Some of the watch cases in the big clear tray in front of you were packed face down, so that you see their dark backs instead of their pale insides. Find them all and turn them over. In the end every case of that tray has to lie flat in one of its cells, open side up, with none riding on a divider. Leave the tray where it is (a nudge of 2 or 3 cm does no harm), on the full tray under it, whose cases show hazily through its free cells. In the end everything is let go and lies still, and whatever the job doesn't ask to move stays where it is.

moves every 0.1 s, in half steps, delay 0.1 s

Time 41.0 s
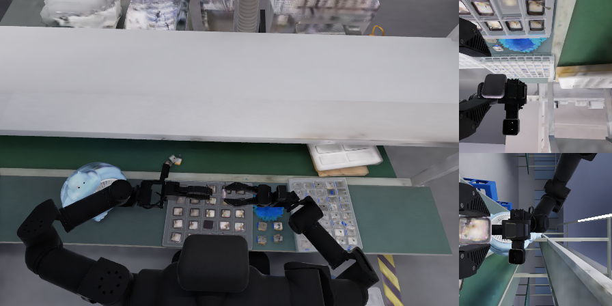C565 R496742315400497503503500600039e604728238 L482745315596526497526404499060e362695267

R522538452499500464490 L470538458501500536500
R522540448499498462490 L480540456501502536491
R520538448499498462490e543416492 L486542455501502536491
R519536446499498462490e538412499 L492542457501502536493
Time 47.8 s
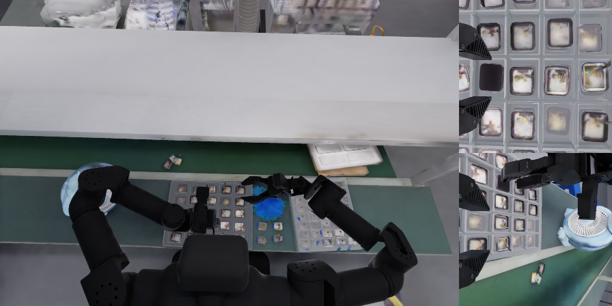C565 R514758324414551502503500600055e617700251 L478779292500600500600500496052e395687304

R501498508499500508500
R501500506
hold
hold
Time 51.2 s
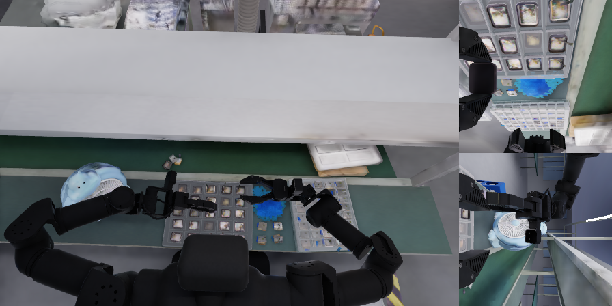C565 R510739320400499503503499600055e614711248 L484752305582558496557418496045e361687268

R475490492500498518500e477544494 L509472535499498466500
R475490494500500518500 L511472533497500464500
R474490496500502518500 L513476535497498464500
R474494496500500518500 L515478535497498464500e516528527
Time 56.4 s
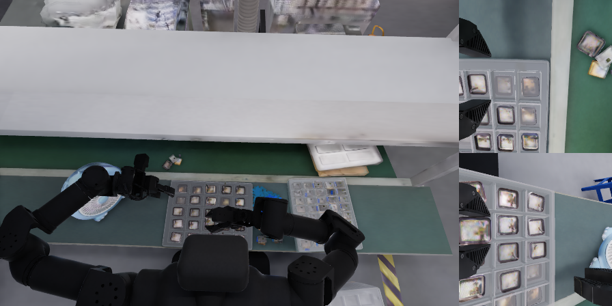C565 R478773294437577502504500600039e595725268 L433765321526597499597474498060e359686262

R494508497499500490490 L504508496501502512500
R498514500501500488490 L500510498499500516500
R494512499501500490490 L506508495499500514500
R496510496499500490490e470500529 L502506496499500512500
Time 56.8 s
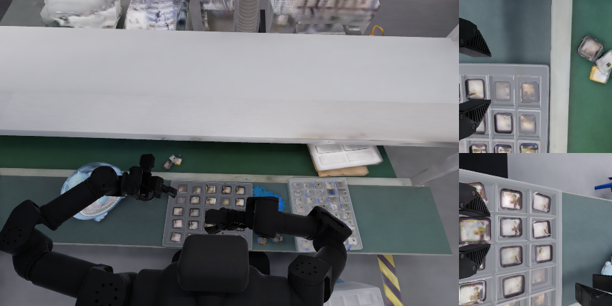C565 R477776293443582503504500600039e587729272 L433767321516599500599484497060e361686266

R496508496499500490490e473494531 L502506496499502512500
R498506504501500492490 L502504498501502508500
R498508500499500490490 L502504498501500512500
R500512500499500486490 L500506498500500520500
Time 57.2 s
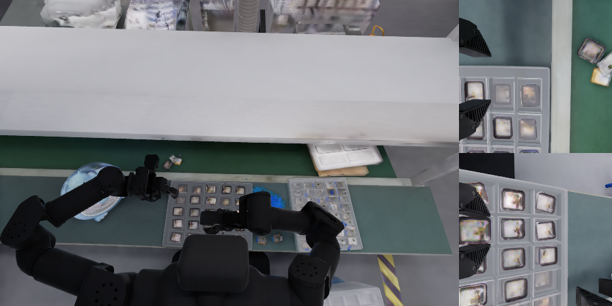C565 R477778293449586503504500600039e582729277 L433768320508600500600492497060e362686269

R494506501499500490490e473478540 L506504495499502514500
R501502506e492480527
R501500506
hold
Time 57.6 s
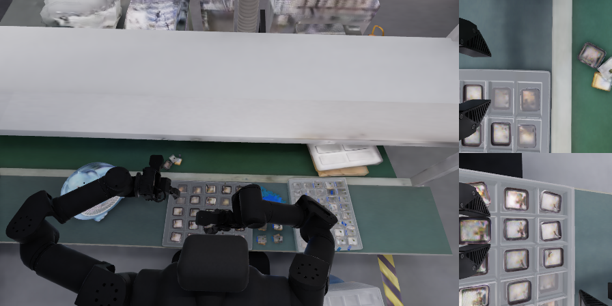C565 R476779293454589502504500600039e577728282 L434769320500600500600500497060e364686272

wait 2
R498512500
R498526500
R504528500
R506520499e515474515
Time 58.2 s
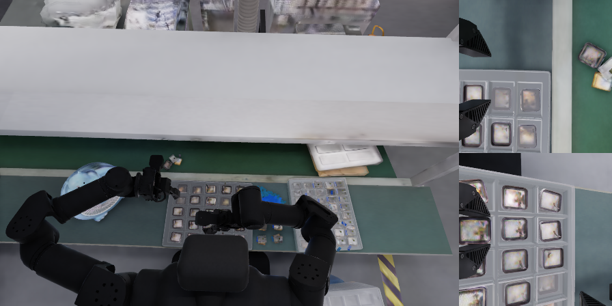C565 R475782293454589502504500600039e578727282 L434769320500600500600500497060e364686272

R504508500500500498514e514468521
R510506501500500496506
R510490503
R514476505e514468517
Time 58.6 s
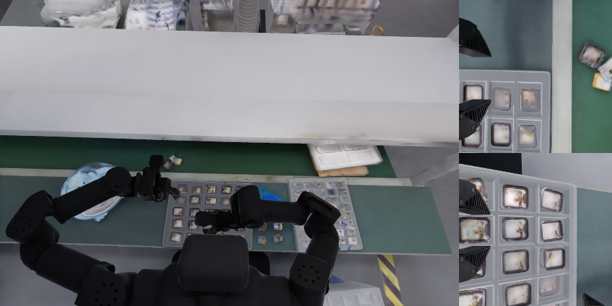C565 R475782293454589502504500600045e580722285 L434769320500600500600500497060e364686272

R530462521500502504500e543444514
R550458538502502504500
R555464535504500504500 Le500488502
R551468536503500508511 Le500486502
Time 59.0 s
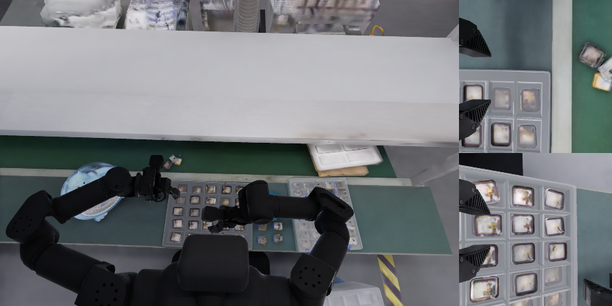C565 R482775296452588501504501600045e588714285 L434769320500600500600500497060e364686272

R561474535501500508511
R561480535503502506509
R561484533503502506500
R563484533501500508500
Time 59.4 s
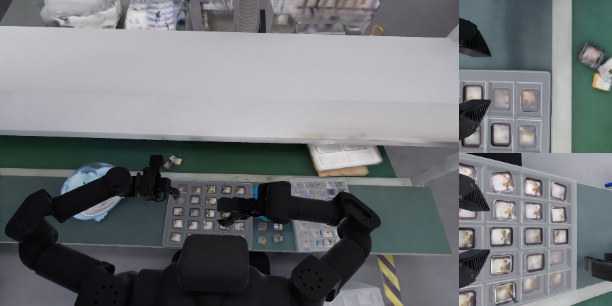C565 R492770303447585502504500600055e602704278 L434769320500600500600500497060e364684273

R563488535501500508500
R563492535501502506500
R567494536501502506500
R563494535501502506500
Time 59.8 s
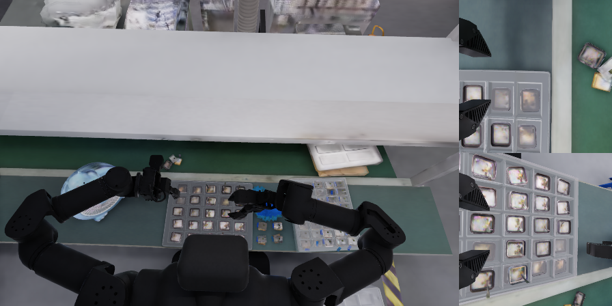C565 R503766309441581501502500600055e612696266 L434769320500600500600500497060e364684273

R561498533499502506500
R551498528499502506500
R546502524500504504500
R536502517500502504500 Le500488502
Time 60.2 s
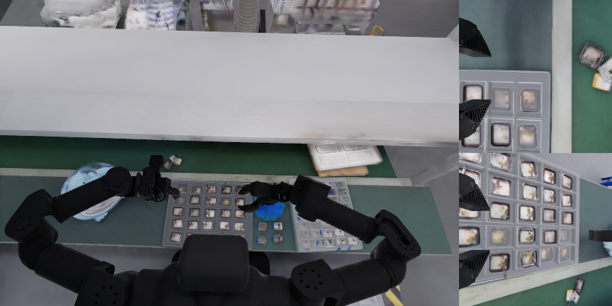C565 R513765316437577502502500600055e617692258 L434769320500600500600500497060e364684273

R531502513 Le500488502
R523502508
R517500507498500502500
R515500507
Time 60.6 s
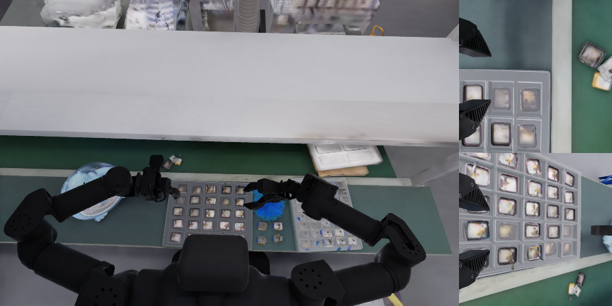C565 R518764318435576502502500600055e618690256 L434769320500600500600500497060e364683273

R519504508
R515502507500500502500
R514502505
R514504505
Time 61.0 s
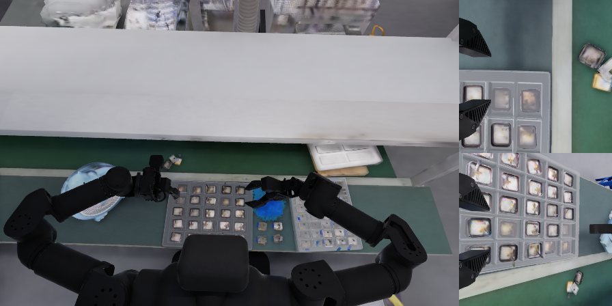C565 R520764320434575501502500600055e619690255 L433769320500600500600500497060e364683273

R514502505500502502500
R510502503
R508504499
R504502498
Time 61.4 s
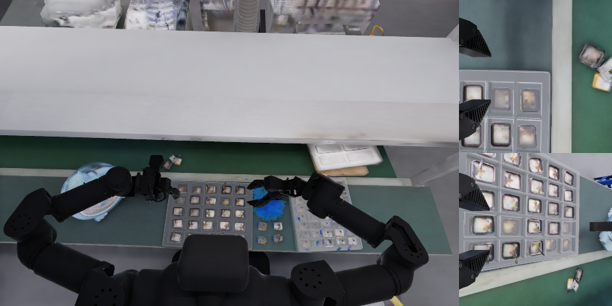C565 R522764320433574502502499600055e619689254 L434769320500600500600500497060e364683273

R504502498
hold
hold
hold
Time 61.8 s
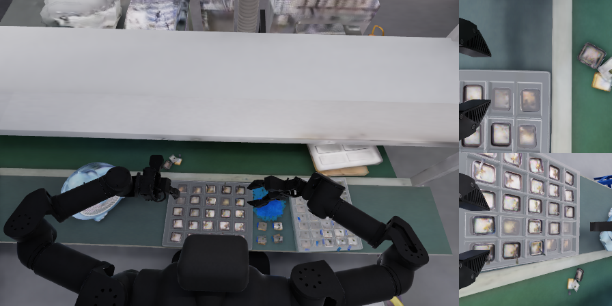C565 R522764320433574502503500600055e619689254 L434769320500600500600500497060e364683273

hold
hold
hold
hold
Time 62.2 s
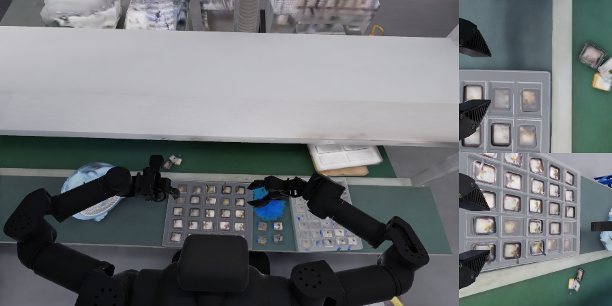C565 R522764320433574502503500600055e619689253 L434769320500600500600500497060e364683273

hold
hold
hold
hold
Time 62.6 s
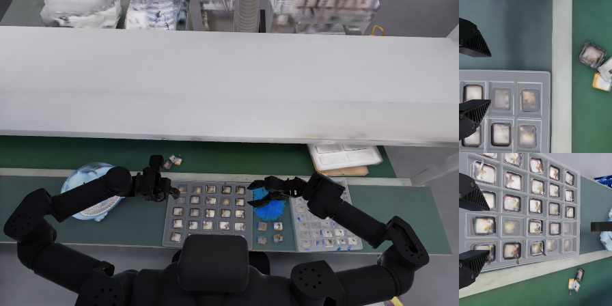C565 R522764320433574502503500600055e619689253 L434769320500600500600500497060e364683273

done
